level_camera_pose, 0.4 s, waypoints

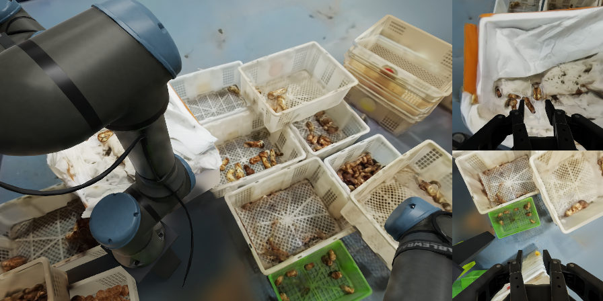R 466 679 80, 0 100 0, 100 0 8, 40. L -460 638 620, 11 98 18, 56 9 -83, 40. Camera 1250, 0 85 52, 100 0 0
R616670270500600500600500508040 L385660405511598518556509417040

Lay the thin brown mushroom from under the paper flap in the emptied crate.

R616670270500600500600500509040 L375667400512598517555508417040
